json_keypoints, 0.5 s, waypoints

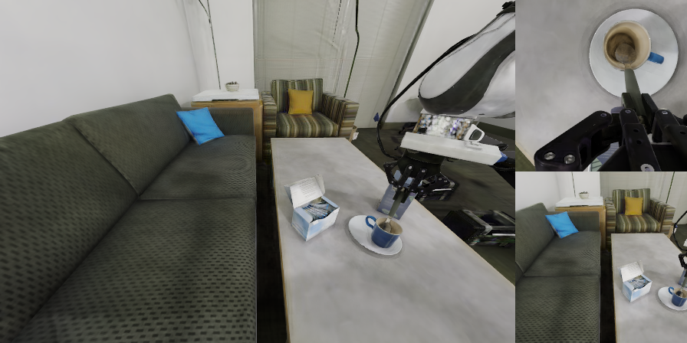R 634 7 140, -13 15 -98, 77 64 0, 15. Camera 363 458 454, 83 -14 -55, -17 -99 -2
{"arm": {"points": [649.4, -10.3, 257.6, 620.7, -4.0, 139.9, 647.5, 18.4, 139.7]}}

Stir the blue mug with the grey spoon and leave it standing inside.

{"arm": {"points": [651.0, -8.9, 256.9, 627.9, 2.4, 139.2, 643.4, 15.5, 139.2]}}
